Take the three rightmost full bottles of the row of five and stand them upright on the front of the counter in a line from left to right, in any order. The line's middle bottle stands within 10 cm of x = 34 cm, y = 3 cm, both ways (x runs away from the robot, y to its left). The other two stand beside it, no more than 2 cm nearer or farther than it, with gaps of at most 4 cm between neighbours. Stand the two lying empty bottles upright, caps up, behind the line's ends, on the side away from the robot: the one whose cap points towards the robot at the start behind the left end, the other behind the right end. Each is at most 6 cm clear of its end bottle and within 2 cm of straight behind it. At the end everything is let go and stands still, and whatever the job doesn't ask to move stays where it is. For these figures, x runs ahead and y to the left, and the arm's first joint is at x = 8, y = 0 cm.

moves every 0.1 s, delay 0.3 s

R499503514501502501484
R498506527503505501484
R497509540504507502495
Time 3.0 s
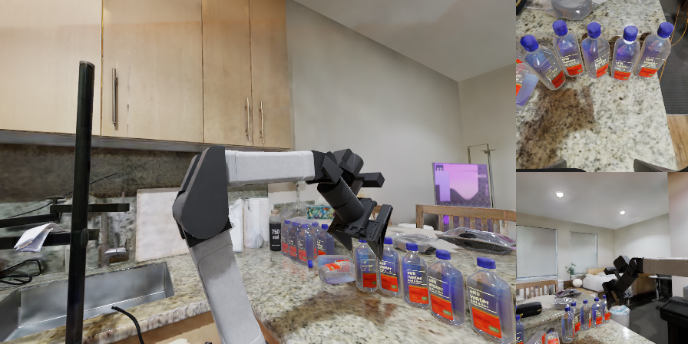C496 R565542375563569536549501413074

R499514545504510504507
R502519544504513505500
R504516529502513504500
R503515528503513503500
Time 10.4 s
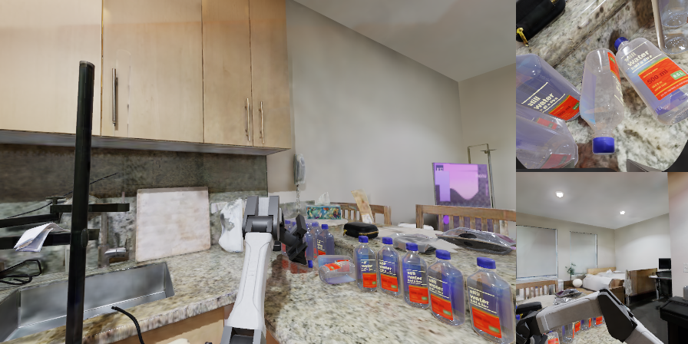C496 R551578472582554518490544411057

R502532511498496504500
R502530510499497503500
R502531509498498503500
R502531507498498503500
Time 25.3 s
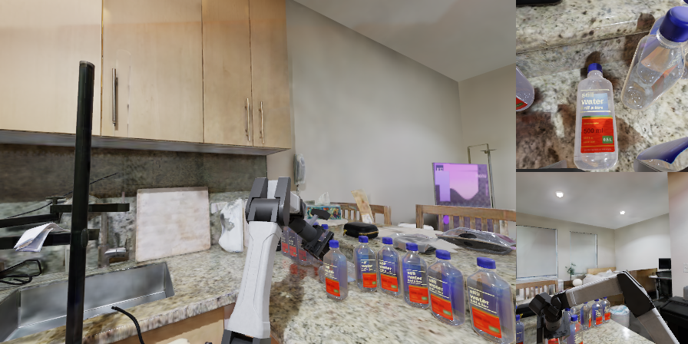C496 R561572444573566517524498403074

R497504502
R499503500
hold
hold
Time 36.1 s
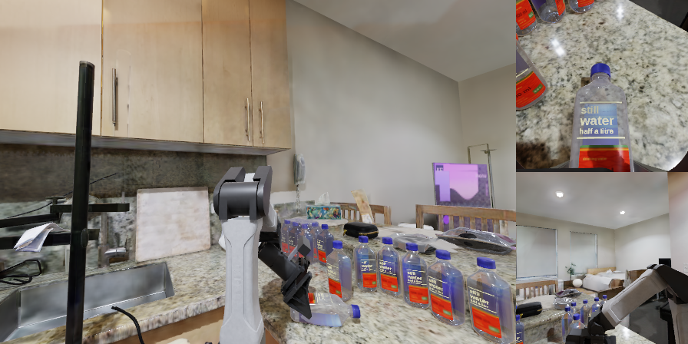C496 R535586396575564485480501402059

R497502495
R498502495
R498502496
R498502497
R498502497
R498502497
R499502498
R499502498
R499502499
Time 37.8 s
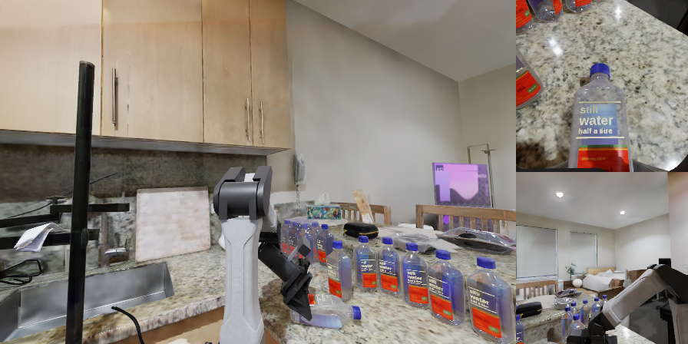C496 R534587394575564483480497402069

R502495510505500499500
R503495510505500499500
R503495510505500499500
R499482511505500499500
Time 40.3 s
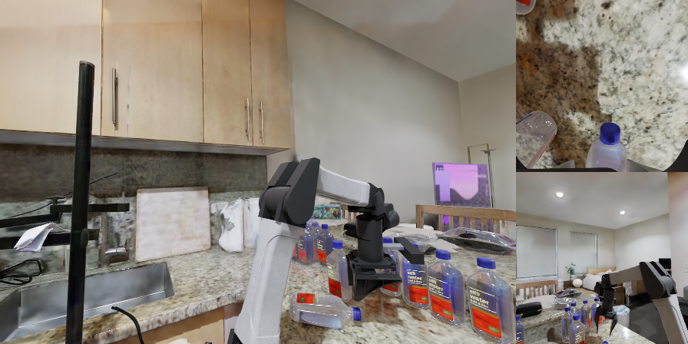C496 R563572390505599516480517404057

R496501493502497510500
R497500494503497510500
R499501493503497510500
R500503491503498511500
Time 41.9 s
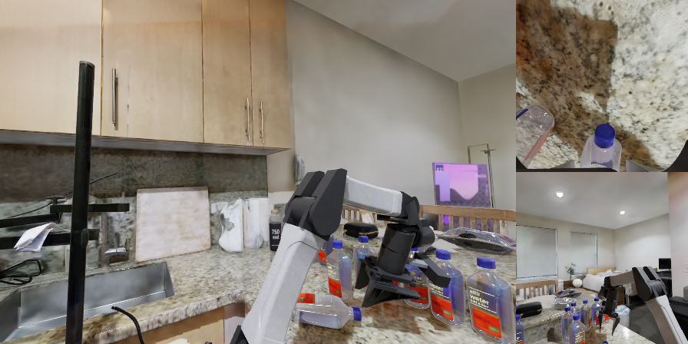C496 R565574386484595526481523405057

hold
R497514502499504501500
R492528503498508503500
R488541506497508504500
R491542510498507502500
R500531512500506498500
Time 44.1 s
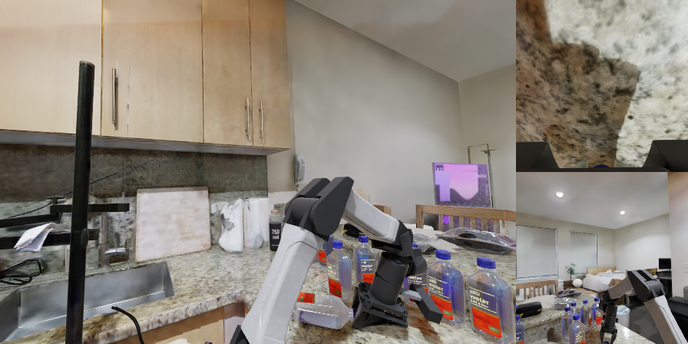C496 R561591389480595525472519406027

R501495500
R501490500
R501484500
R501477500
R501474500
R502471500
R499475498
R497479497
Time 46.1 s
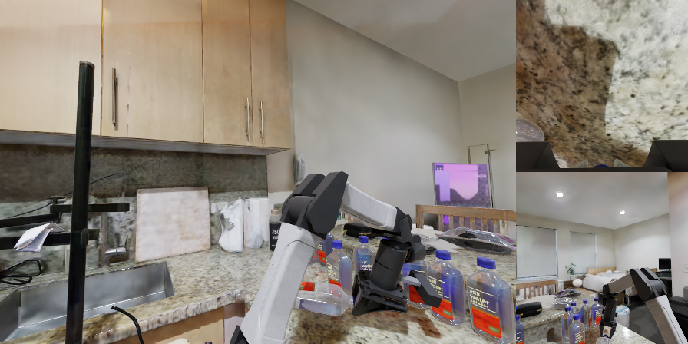C496 R561583389481595525472520406027

R501502500
R501502500
R501502499
R501502500
R501502500
R500502499
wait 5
R503492498499499495490
R507483496498499490490
R512471494498499482490
R516460493498498476490
R519457493497498472490
R521461494496498471490
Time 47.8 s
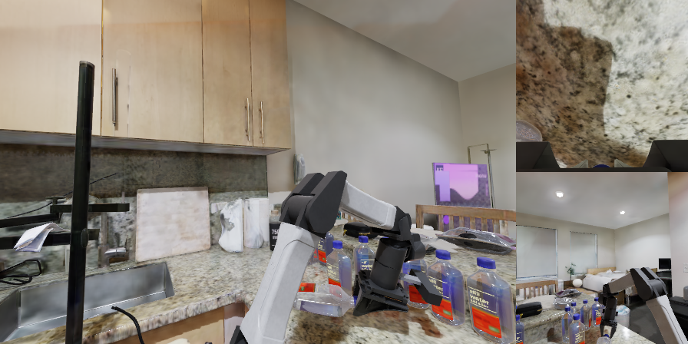C496 R562582388485596523473518406027

R524468494496498471490
R525471494495498472490
R526473494495498471490
R525475493494498471490
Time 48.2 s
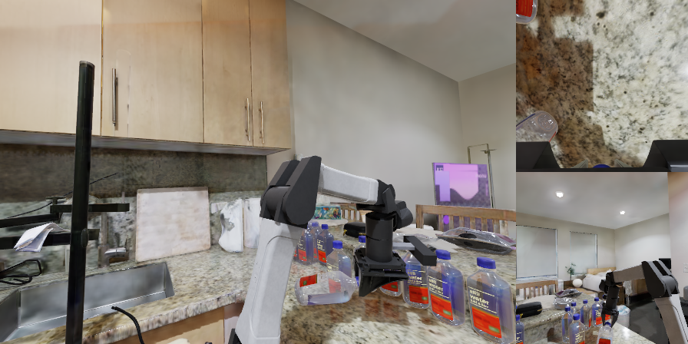C496 R566568386509598520479522405027

R525476494494498471490
R527476494494498471490
R529477495494498471490
R529477496494498470490
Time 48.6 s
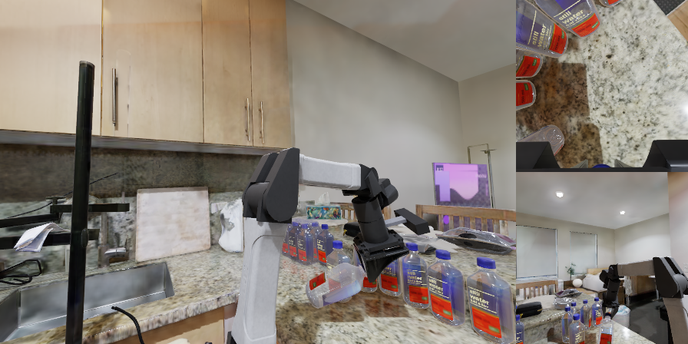C496 R571559383534593516487521403027

R529478497493499470490
R529477498493499469490
R530476499494499469490
R530475499494500469490
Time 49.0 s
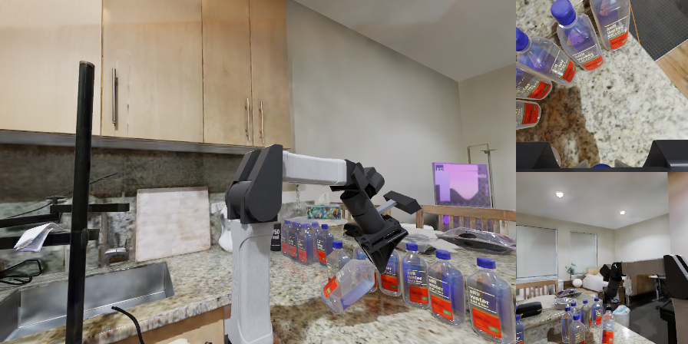C496 R576553381557582511494517402027

R530475499494500468490
R529475500494500468490
R528478501494500468490
R528479501494501468490
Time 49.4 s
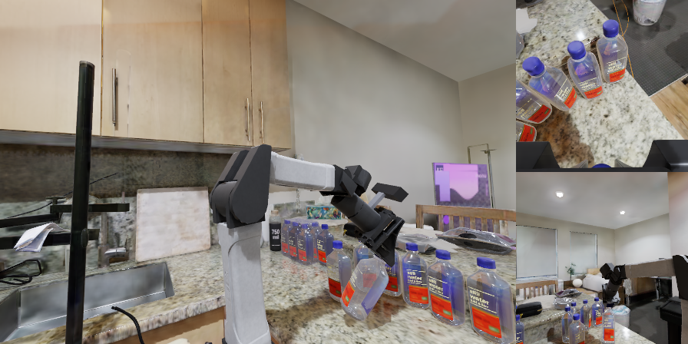C496 R582549380576565506500510401027

R524488502496501472490
R519494502498501476490
R515496502500501481490
R511495503501501485490
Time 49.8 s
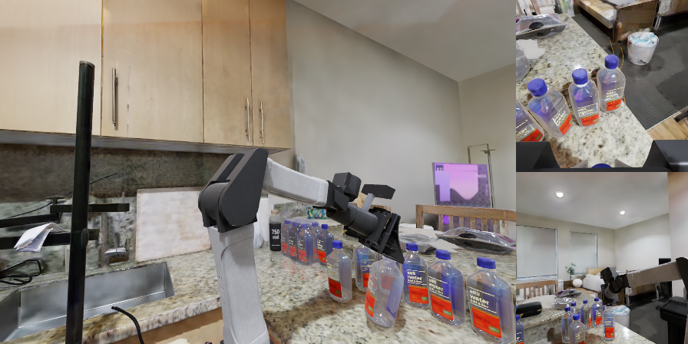C496 R588548379590544503502501400027

R509493504502500489490
R507497504502500492490
R505502503501500495490
R503508502500500497490
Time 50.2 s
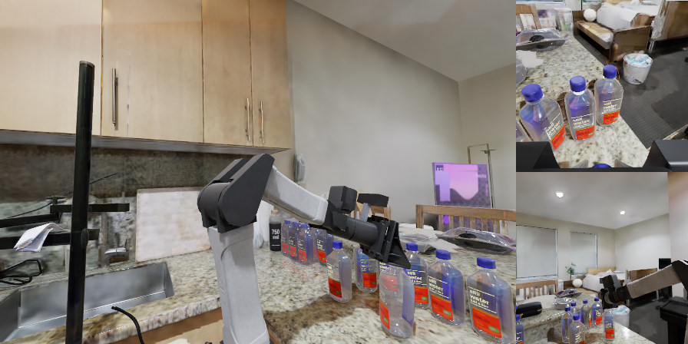C496 R591550379595532501502498400027

R502511502
R502513502
R502511502
R502509503
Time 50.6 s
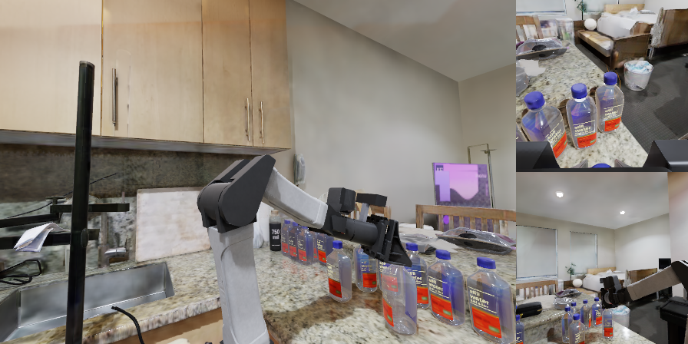C496 R592550379596527501502499400027

R502508503
R502508503
R502509502
R502509502
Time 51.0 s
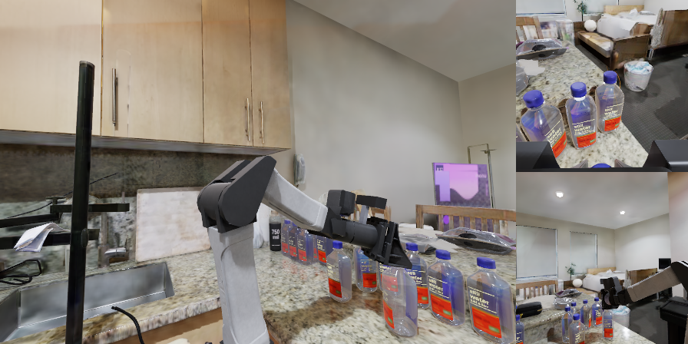C496 R592550379596527501501500400027

R502509502
R501508502
R500504501
R500503500
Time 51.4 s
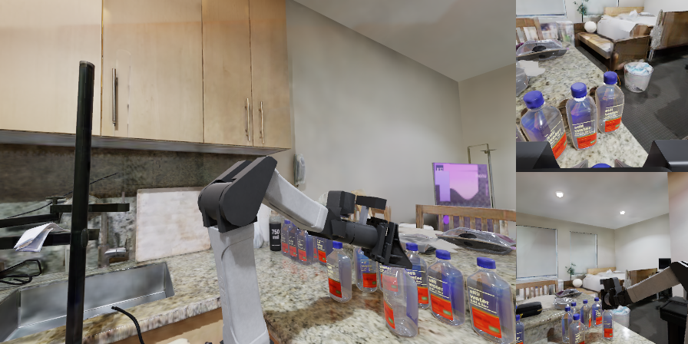C496 R592551380597526501501499400027

R500503500
R500503499
R499503499
R499502499
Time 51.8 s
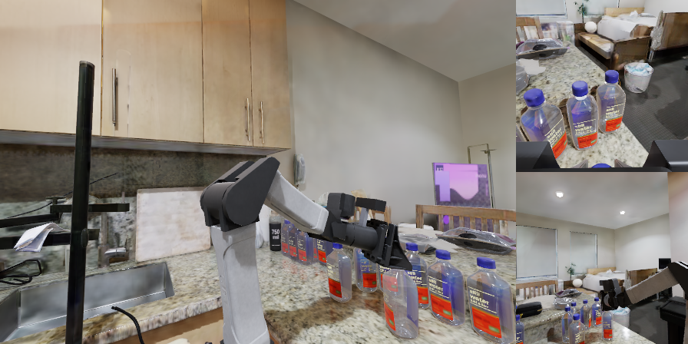C496 R592552380597525501502499400027

R499503499
R499503499
R499503499
R499503499
R499502499
R499502499
R499502499
R499502500
R499502500
R499502499
R499502499
R499502499500500501533
R499502500500500501532
R499502500500500500531
R501498501501500499510
R502495501
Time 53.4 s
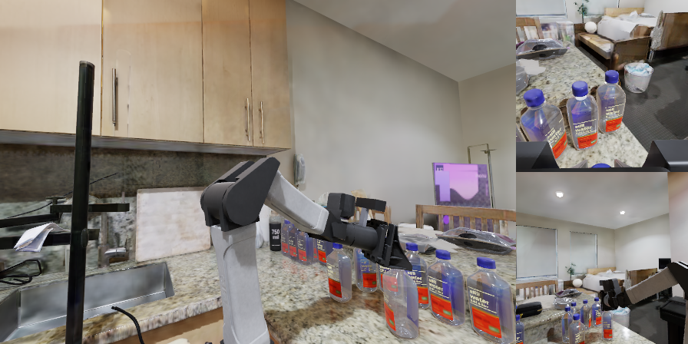C496 R592552380597526501502498400038

R502494502
R502494502
R502494502
R502494502
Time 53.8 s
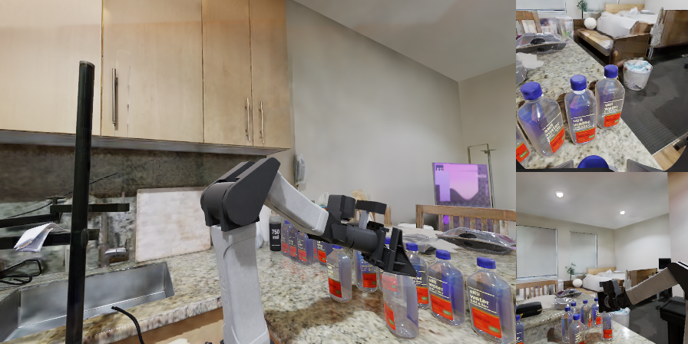C496 R592554379596528501502497400058

R497484501
R492474501
R496466499501498500500
R502458497501497501500
R518458494502496503500
R529466491501493506500
R530480490499492509500
R533498494496489512500
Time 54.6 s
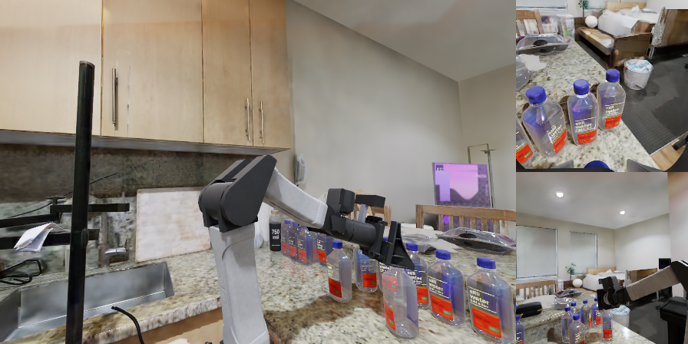C496 R592548380596529502503497400058

R532511498494487515500
R532512497495486515500
R532508495496486514500
R527504495497487512500
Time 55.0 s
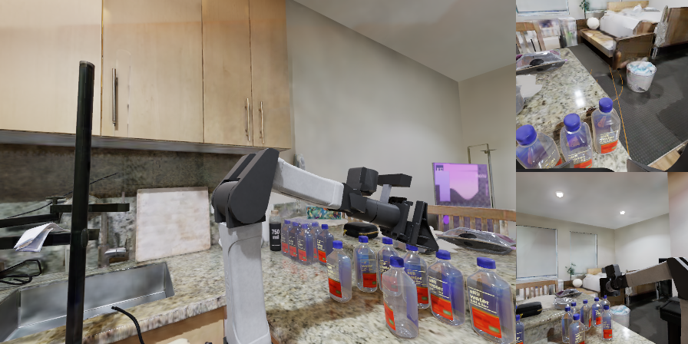C496 R604539376595531505505500400058

R523502497498487510500
R517503498498488509500
R511504499498490508500
R508504499498491507500
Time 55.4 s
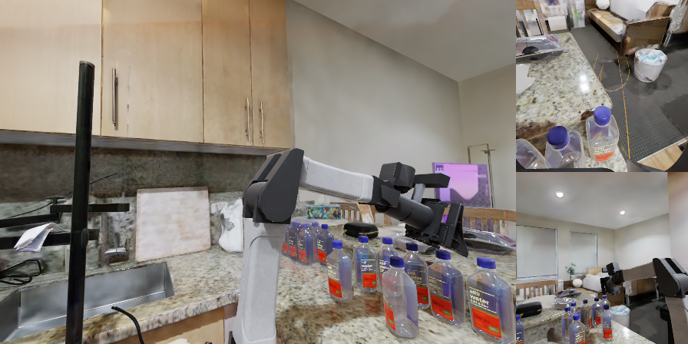C496 R617541373590542511513499401058

R507503498499493506500
R507502497499494505500
R507501496499494504500
R507501496499495504500
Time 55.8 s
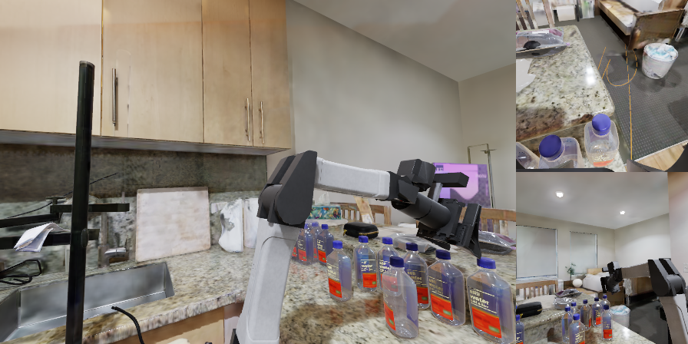C496 R622542372587547516519499402058

R507500496499495504500
R507500496499495503500
R504500497499495503500
R501500498499496503500
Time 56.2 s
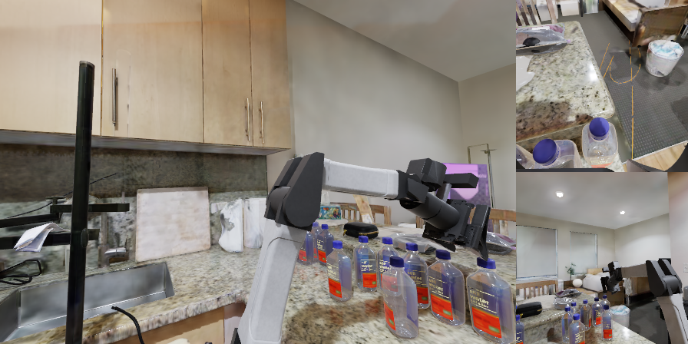C496 R625543371585549519522499402058

R500499499500497502500
R499498499500497502500
R499498498500497501500
R499498498
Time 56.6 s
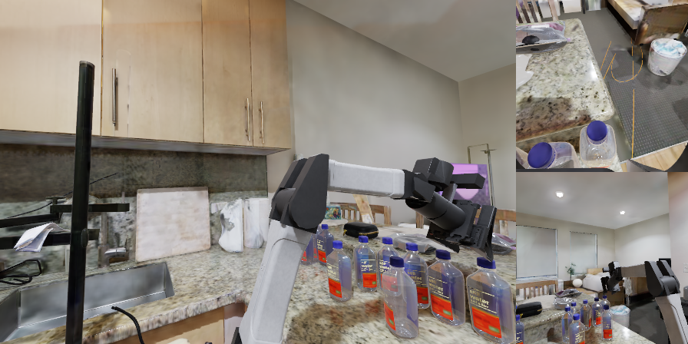C496 R626543371584551520523499403058

R500498498
R500498498
R501498500
hold
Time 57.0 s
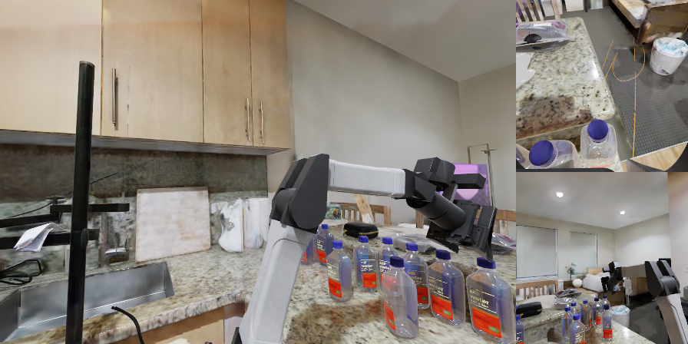C496 R626543371583552521525500403058

hold
hold
hold
hold
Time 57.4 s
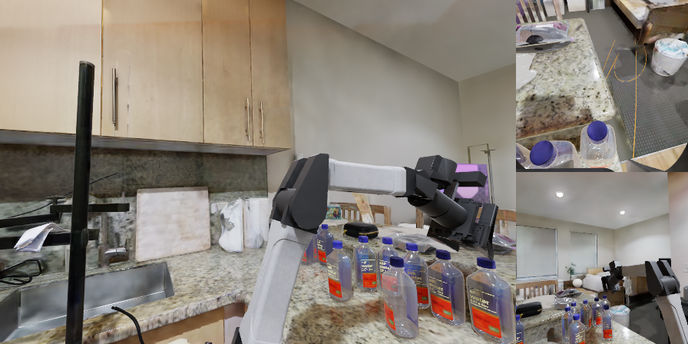C496 R626542371583551522526500404058

hold
R508505503
R515511506
R524516509
R528518511
R529514512
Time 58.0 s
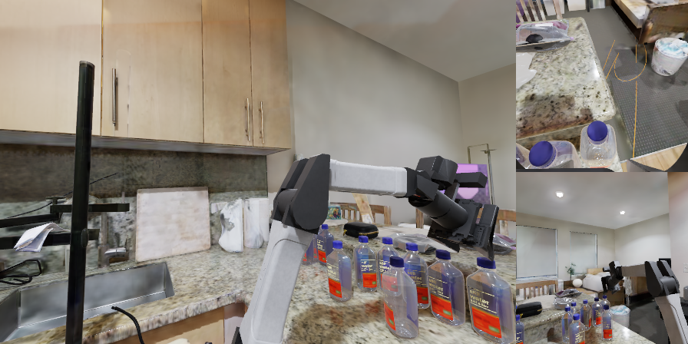C496 R627543371583552522526500404058

R527509511
R522502509501500497500
R517498507501500496500
R511496505501500497500
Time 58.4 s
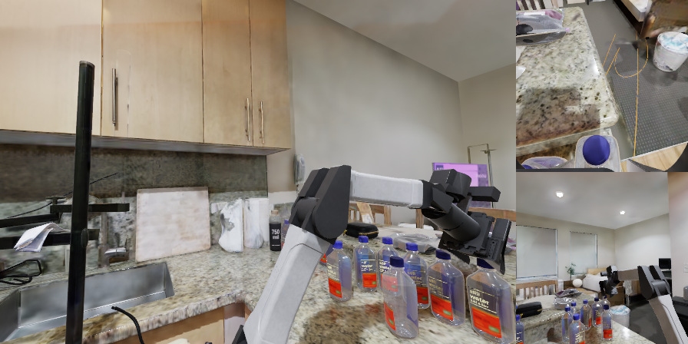C496 R635552373581555522526500404058

R507497505
R506497505
R504498505
R502499504
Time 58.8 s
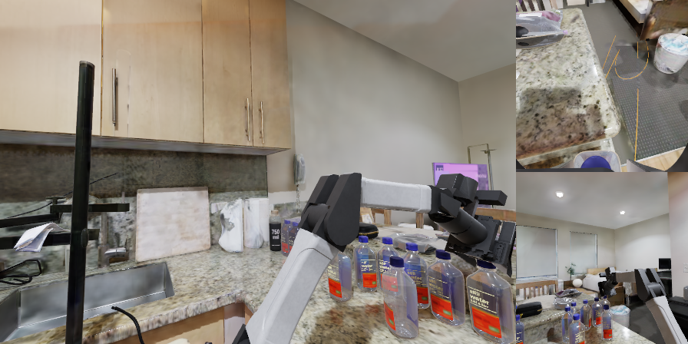C496 R640553374581554522526500404058

R502499503
R502499503
R501499504
R501499503500500499460
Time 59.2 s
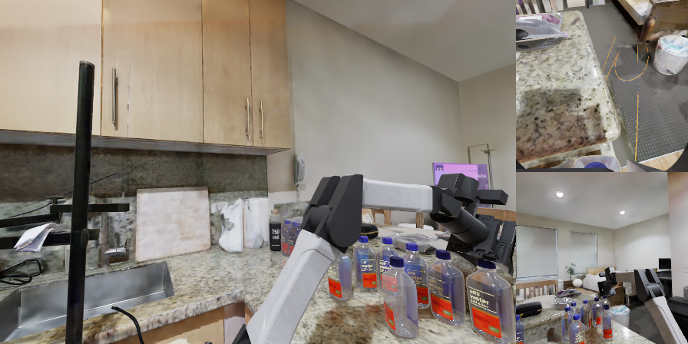C496 R641553375582553522526500404058

R501498501500501499460
R501498501500501499460
R501499500500501499474
R501499500500501499475
R501499500500501499475
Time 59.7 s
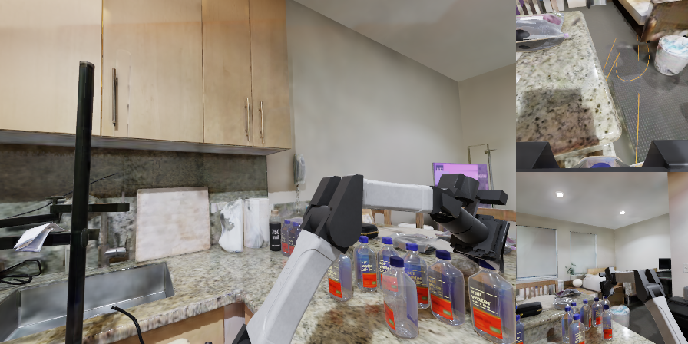C496 R641553375582553523527500404027

R501493500
R501488500
R501479500
R501471500
R499467500
R499462500501500496490
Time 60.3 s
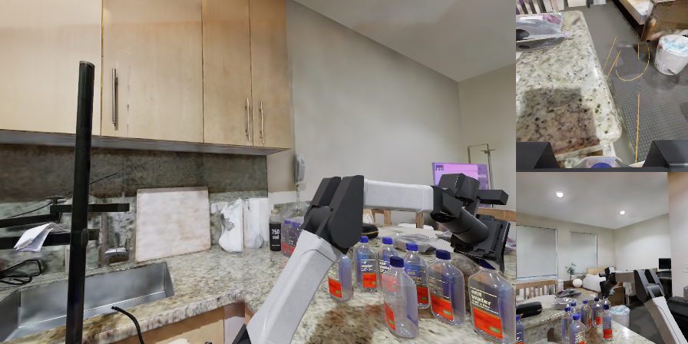C496 R641553375581554523527500404026

R499462500501500494490
R502462500502500492490
R504463501502501491490
R505462502503501490490
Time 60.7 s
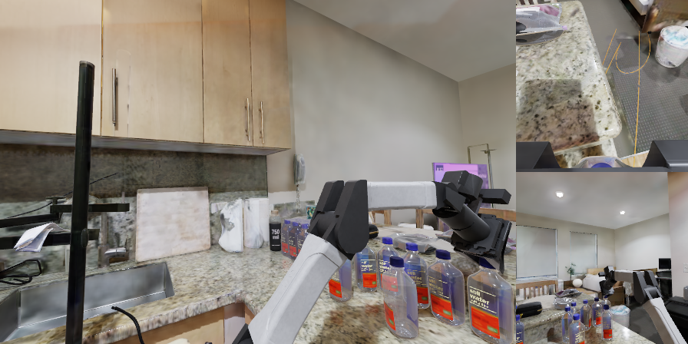C496 R641553375578559522527500404026

R506461502503501489490
R506461502503500489490
R506462502503500489490
R506464502503500490490
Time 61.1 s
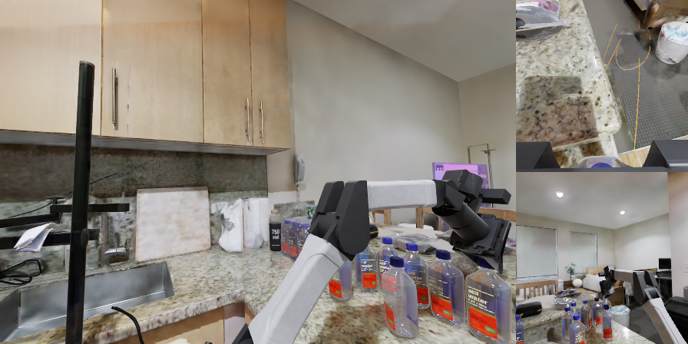C496 R640553375577561521527500404026

R505469501502500491490
R503473501502500492490
R502479501501500494490
R500483500501500496490
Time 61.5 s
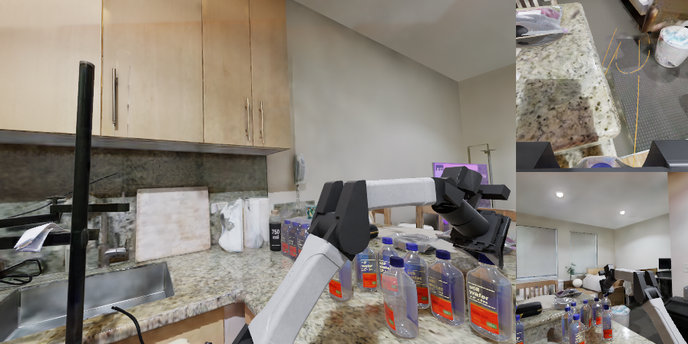C496 R641550375578558522527500404026

R498485500501500497490
R498487500
R498489500
R499494500
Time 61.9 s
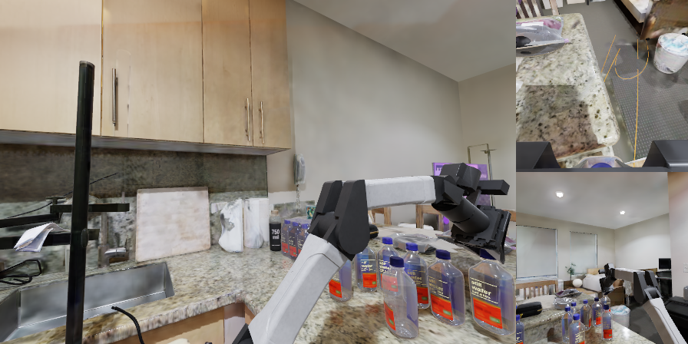C496 R642548375581555522526500404026

hold
R501506501
R501508501
R501508501
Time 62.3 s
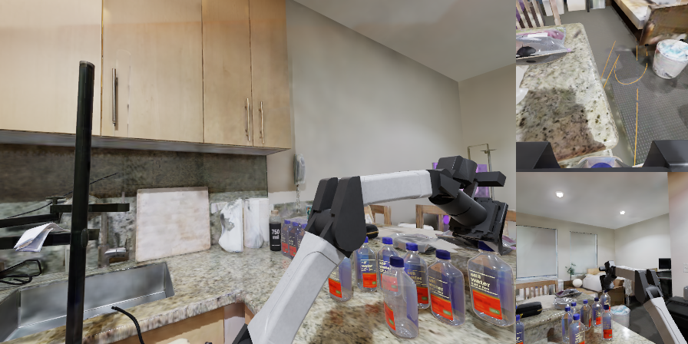C496 R641543375582552522526500404026

R494506495499500502490
R486504489498499502490
R474502483497499503490
R463499477496498503490
R466494477497498501490
R465493478497497500490
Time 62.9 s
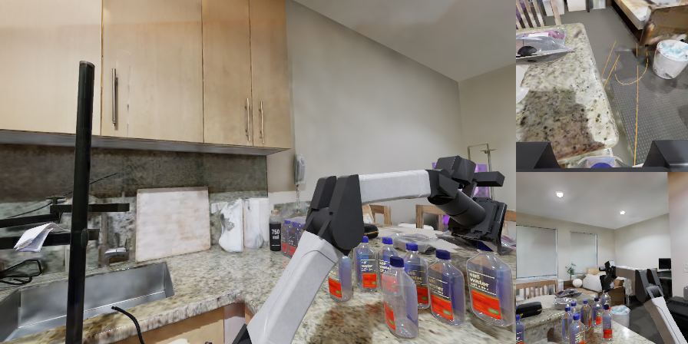C496 R639543375582553522527499404026

R466496477498497500490
R464502477498497501490
R460508479498496503490
R459511482498495504490
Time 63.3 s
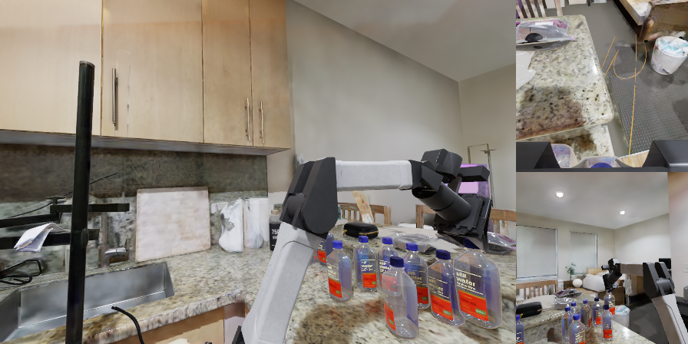C496 R627539370581554522528496404026

R459513485499495504490
R458514487499495504490
R457515487499495504490
R458516488499495504490
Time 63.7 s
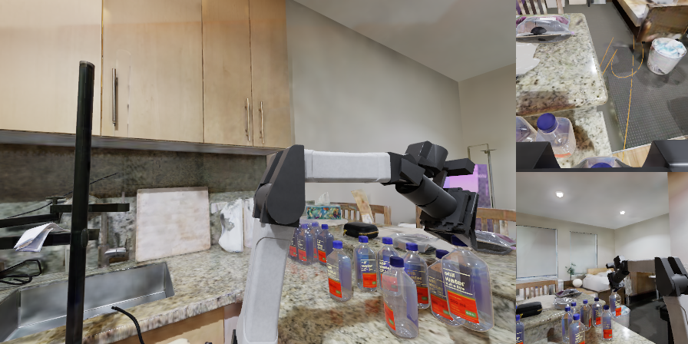C496 R614536364581554521529494404026

R457518491500494504490
R457521494500494504490
R457524497500494505490
R458527505501494505490
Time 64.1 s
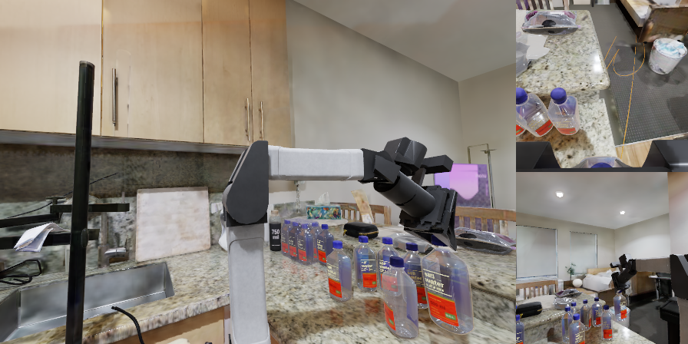C496 R599535361581553523532493405026

R459529512502493505490
R460532517502493505490
R463535523503493505490
R469536524504495505490
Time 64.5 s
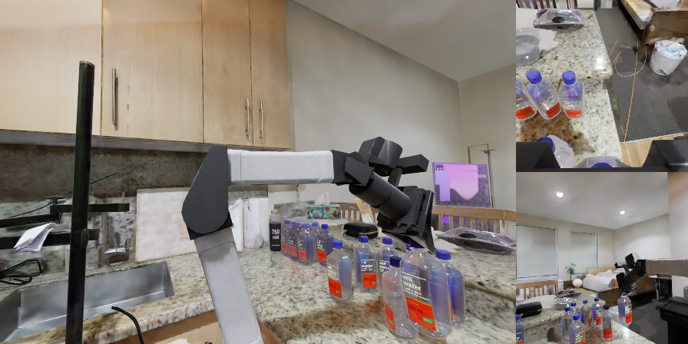C496 R585535359582551526534493406026

R475535522504497505490
R487530513502500505490
R495530507501502504490
R499531504500503504490
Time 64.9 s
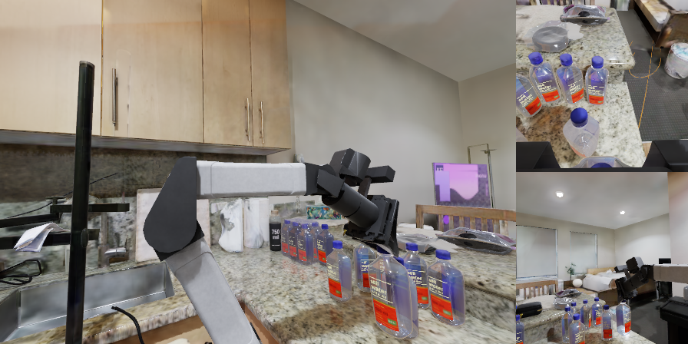C496 R572539366579550535543496410026

R499534504500502504490
R497534504500501505490
R499529503500502505490
R500526501500502504490
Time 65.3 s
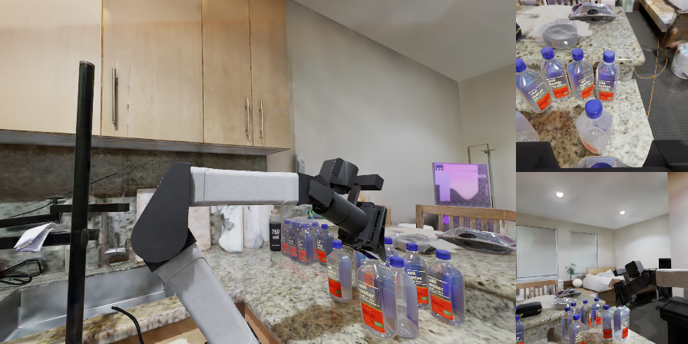C496 R568543369579549537544498410026

R502525501500502504490
R502527500499502504490
R502530500499501505490
R501531500499501505490
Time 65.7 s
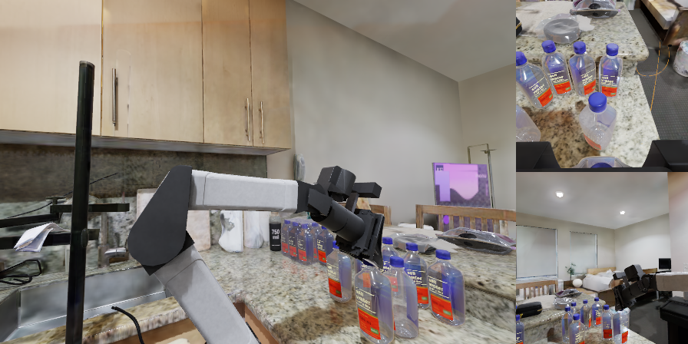C496 R567547370579549538544499410026

R500529500499501505490
R500525500499501505490
R500521500499501505490
R501520500499501504490
